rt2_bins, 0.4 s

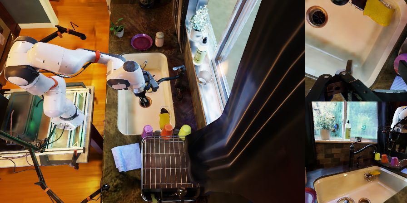R 501 -5 223, 16 -3 -99, 46 -88 10, 74. Camera 522 -549 1284, 3 45 -89, 100 -3 2

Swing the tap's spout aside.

0 126 166 132 123 120 147 45
